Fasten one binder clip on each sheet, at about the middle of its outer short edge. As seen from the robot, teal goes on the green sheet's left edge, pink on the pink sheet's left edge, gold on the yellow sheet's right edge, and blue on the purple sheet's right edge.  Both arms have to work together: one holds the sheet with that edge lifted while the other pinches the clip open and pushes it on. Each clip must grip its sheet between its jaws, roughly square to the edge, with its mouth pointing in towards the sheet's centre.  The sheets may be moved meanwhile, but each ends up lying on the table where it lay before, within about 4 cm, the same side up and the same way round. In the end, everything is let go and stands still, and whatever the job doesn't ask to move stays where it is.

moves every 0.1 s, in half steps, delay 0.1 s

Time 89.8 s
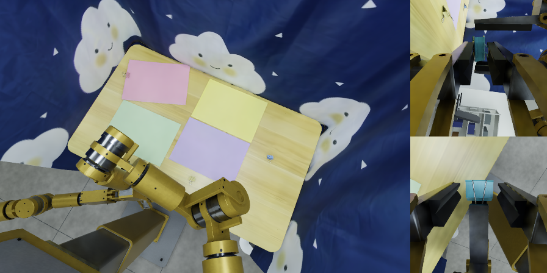C576 R454702246511598486509485402047e500636237 L450700246599499510498401515016e291689218

R504492499
R508484501
R518468502
R526456505e529460514
R542450508e545452516 L496502501516500503490
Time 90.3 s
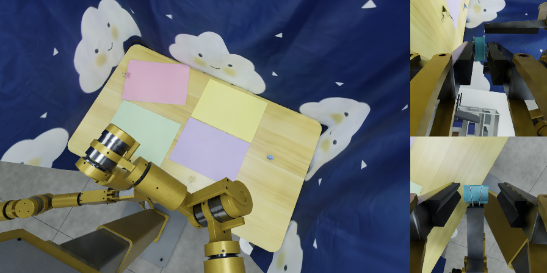C576 R456697245511598485510484402047e503633238 L450700246599499510498401515016e290689218

R559446512 L490504503534498506490
R524474521504506506481 L480508503558496510490
R485504531505510510481 L472512501578498513490
R461520539505514517488e521502501 L473512499574498511490e471494505
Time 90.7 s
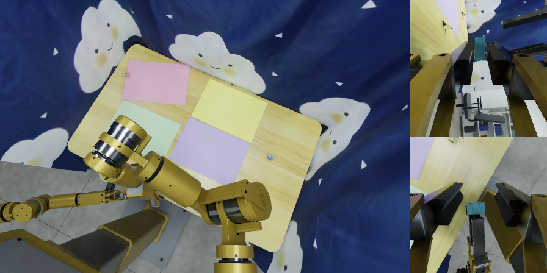C576 R461691249507599488508487401028e510629240 L447702247599501513505404473016e288688217

R448524545507518522500e523510500 L475510498568498511490
R438532563512524527500 L473512499576498512490
R422538572512528534500 L470512500585496513490
R419542573511528536500 L469514498586498513490
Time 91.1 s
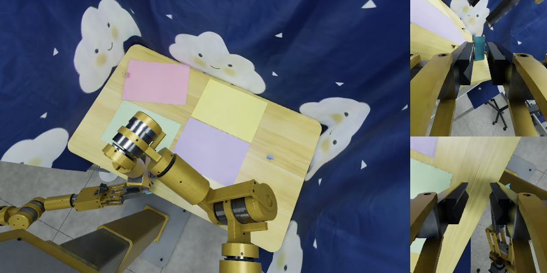C576 R449696260488599495495494400028e513633239 L442703248599501516512430429016e283686217

R417542575511528536500 L469516498586498513490
R417542573511528536500 L472516501578496513490e486484480
R415544572511528536500e494588464 L475516500567496513490e492482474
R430540560509524529500e484584461 L468522501577496516490
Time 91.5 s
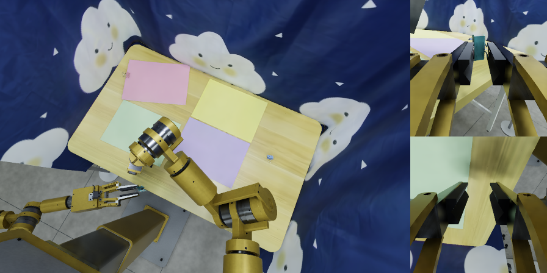C576 R430704278463592510474500403028e516645235 L436705248598500519519486403017e279684215

R439534542506520525500 L463528504584496519490
R453524532505514521500 L459536503586494521490
R466522524504510514500 L456536504587492524490
R483512511502506507500e481528483 L456538504585492523490
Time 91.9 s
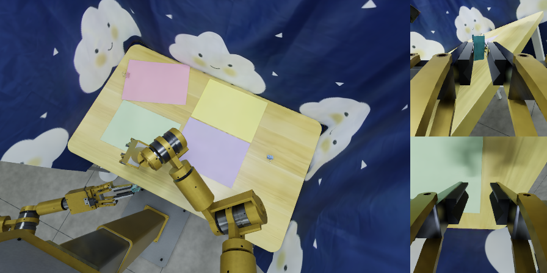C576 R418710289449583522461500408028e513658228 L427711249597501523519558421017e278679208

R496506501e479520486 L456538506586492521490
R495500496 L468532506570494518490
L478526507554496517490
L494512506529496508490
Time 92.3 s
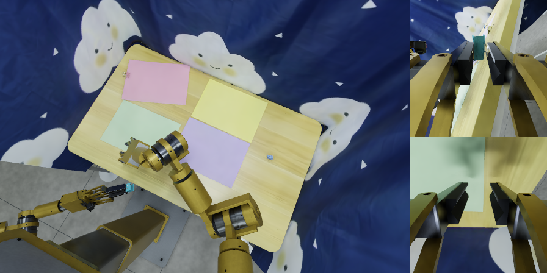C576 R417711289449583522460500408028e511661226 L421717250596500527510593464017e280675202

L504506506508498503490
Re481510493 L511502506e500510513
Re480510491 L509500503e497510516
R493500495 L504498499
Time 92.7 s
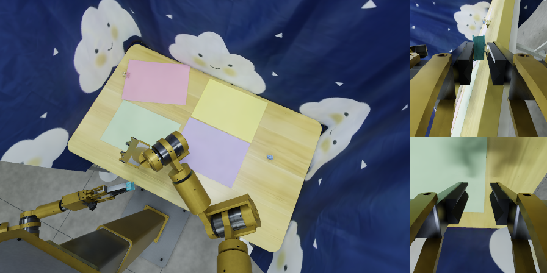C576 R417711289449583522460500408028e510662226 L422718251596500529510594467017e281675201

hold
hold
hold
hold
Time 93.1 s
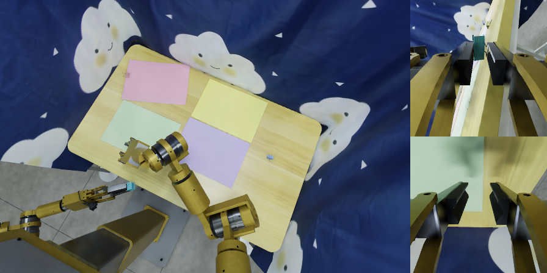C576 R417711289448583522460499408028e509663225 L422718251596500529510594467017e281676202

hold
hold
hold
R499512502
R499524502
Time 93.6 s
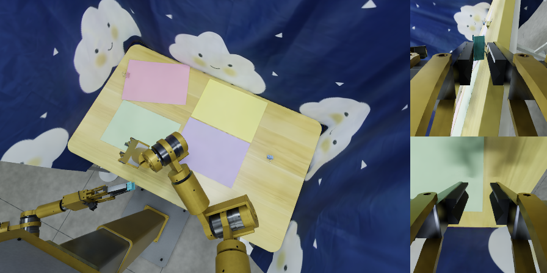C576 R417711289448583522460500408028e509663225 L422718251596500529510594467017e281676202

R499538502
R501546503
R501538498
R501526498
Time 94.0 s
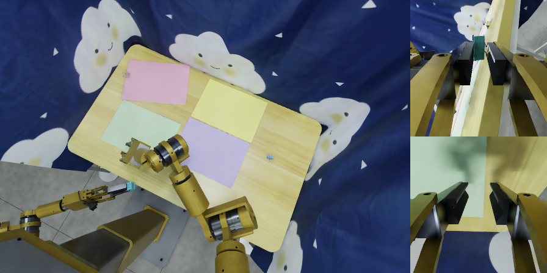C576 R416717289448582523460500408028e509666223 L422718251596500529510594467017e281676202

R501518498
R501514498
R500508500
hold
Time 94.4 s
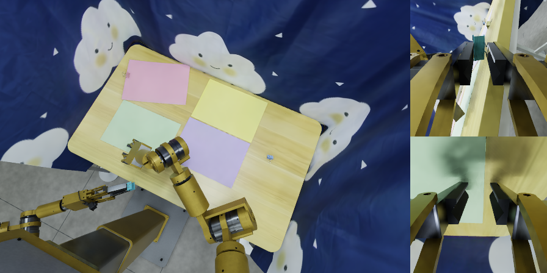C576 R416721289448582522460500408028e509667222 L422718251596500529510594467017e281676202

R502500501500498500479
R502500501500498500479
R502502501500500500488e493504495
Re493504495
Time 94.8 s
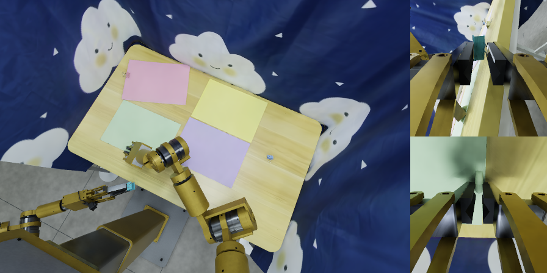C576 R417722290448583522461500408008e509667222 L422718251596500529510594467017e281676202

hold
hold
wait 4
R501486503
R502470505497500501500
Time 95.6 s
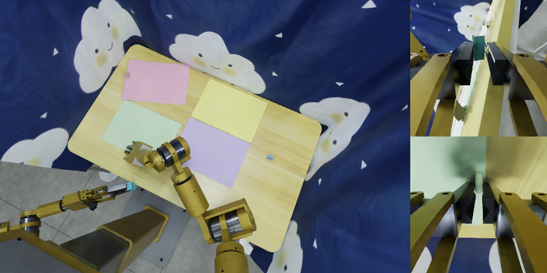C576 R417722289448583522461500408008e508666222 L422718251596500529510594467017e281676202

R504442512
R508420520
R508402526499500502500
R509396529
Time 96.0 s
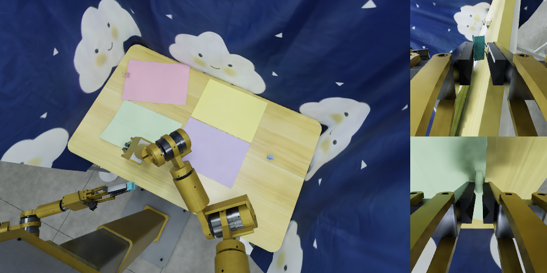C576 R418710291448583520461498408008e508661227 L422718251596500529510594467017e281676202

R513394534
R515394537504502499500
R515396541508502496500
R516400544512500496500
